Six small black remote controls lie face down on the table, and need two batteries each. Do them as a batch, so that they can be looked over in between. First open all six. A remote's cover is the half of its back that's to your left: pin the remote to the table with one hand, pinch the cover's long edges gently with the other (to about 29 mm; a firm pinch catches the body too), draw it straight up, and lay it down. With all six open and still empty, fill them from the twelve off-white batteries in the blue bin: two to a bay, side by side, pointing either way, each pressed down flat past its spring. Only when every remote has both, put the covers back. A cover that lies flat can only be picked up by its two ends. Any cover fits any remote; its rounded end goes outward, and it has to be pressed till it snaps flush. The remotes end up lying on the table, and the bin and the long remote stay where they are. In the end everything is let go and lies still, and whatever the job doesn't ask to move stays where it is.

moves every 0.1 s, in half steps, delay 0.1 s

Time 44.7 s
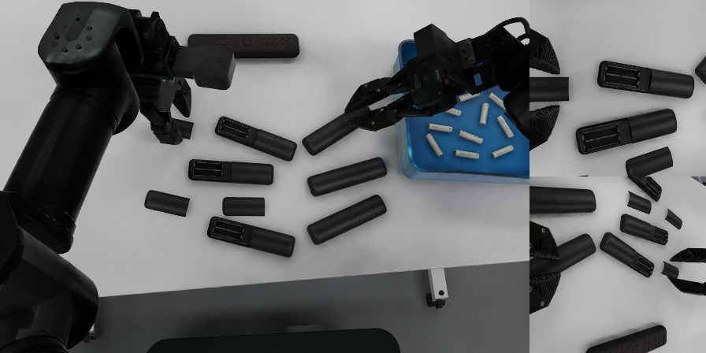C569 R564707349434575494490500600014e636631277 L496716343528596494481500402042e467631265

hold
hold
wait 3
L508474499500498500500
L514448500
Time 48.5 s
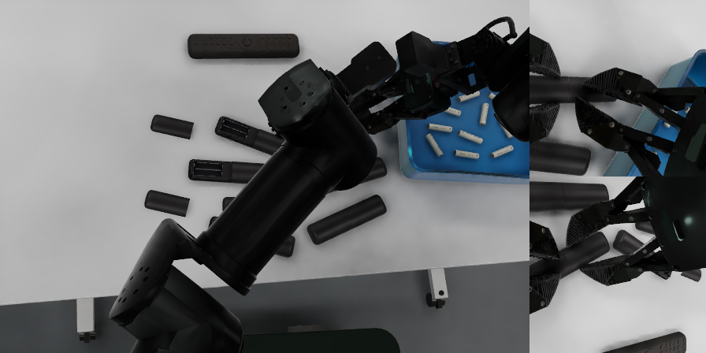C569 R566712349442581495489499599014e635631278 L559715345536590527559500419030e501649260

R509520493 L503462505
R513522494 L507454507
R517526495 L511458508
R519528495499502494500 L515464508
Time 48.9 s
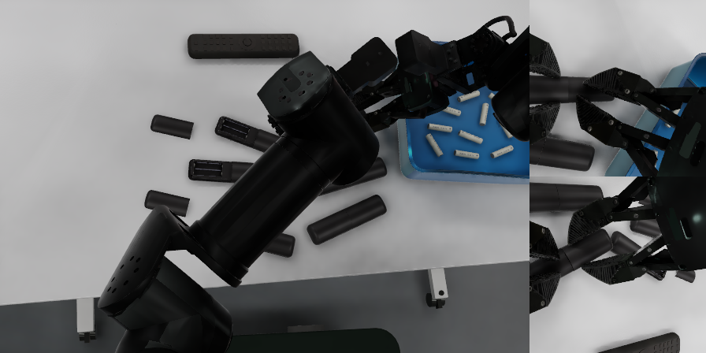C569 R565711349442581495489499599014e635631278 L558711344535590526560500420030e498647262

R511522492 L509480505
R509518491 L502494500e495492507
R509518491 L502496502e495492507
R509518491 L497496506
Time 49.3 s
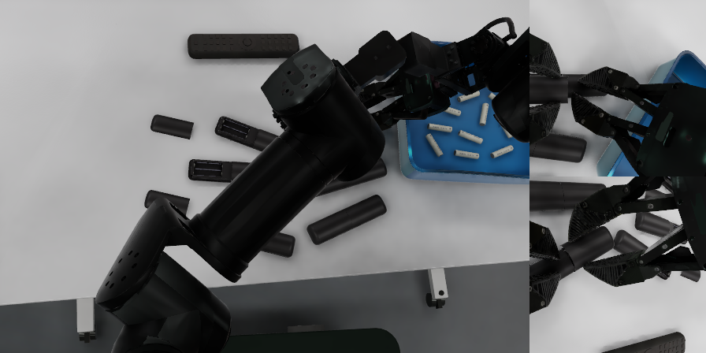C569 R566712349442581495489498599014e635631278 L560708345536589526559500419030e498646263

R509518491 L499496504
R509520491
R509520491
R509518491
